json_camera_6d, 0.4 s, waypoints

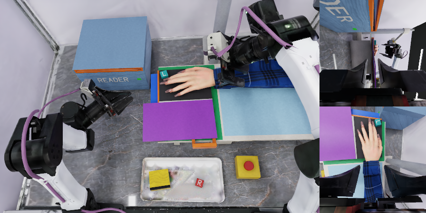R 183 -110 705, -59 19 78, 0 -97 23, 80. L -111 -35 808, 74 -64 23, -9 -43 -90, 31. Camera 835, -10 -44 -89
{"right": {"position": [0.183, -0.110, 0.705], "rotation": [-0.807, -0.136, -0.575, -0.001, -0.973, 0.232], "gripper": 0.080}, "left": {"position": [-0.111, -0.035, 0.808], "rotation": [-0.670, -0.640, 0.376, -0.094, -0.430, -0.898], "gripper": 0.031}}

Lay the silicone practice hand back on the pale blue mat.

{"right": {"position": [0.188, -0.097, 0.758], "rotation": [-0.804, -0.133, -0.580, -0.004, -0.973, 0.229], "gripper": 0.081}, "left": {"position": [-0.111, -0.035, 0.808], "rotation": [-0.669, -0.640, 0.377, -0.095, -0.430, -0.898], "gripper": 0.032}}
